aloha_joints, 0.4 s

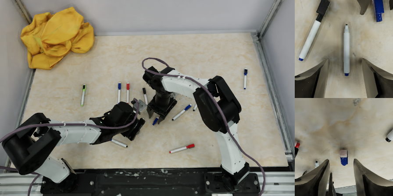R joints 39 121 86 -55 -4 74, 267 -30 23, -6 5 -100, -58 -82 -1, 39. L joints -48 87 31 10 -4 -3, 230 66 20, 50 -46 -74, -68 -73 0, 52. Camera -162 -22 975, 48 3 -87, 0 -100 -3
[-0.836, 1.526, 0.534, 0.166, -0.073, -0.048, 0.61, 0.684, 2.112, 1.497, -0.965, -0.065, 1.294, 0.45]

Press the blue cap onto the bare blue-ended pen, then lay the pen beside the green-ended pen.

[-0.836, 1.526, 0.534, 0.166, -0.073, -0.048, 0.61, 0.684, 2.123, 1.483, -0.962, -0.068, 1.300, 0.44]
